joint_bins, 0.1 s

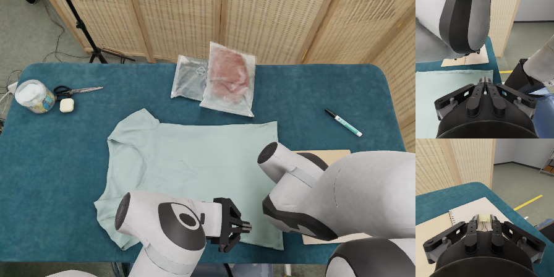R joints 1 25 -1 -139 -56 117 118, 345 -408 40, -37 -74 -56, -90 44 0, 29. L joints -9 -2 -34 -154 -106 144 99, 289 -123 143, 0 -76 -65, -100 0 0, 1. Camera 246 -31 853, 36 2 -93, 7 -100 0

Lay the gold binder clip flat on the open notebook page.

135 130 122 128 129 131 128 0 128 128 128 128 128 128 128 0
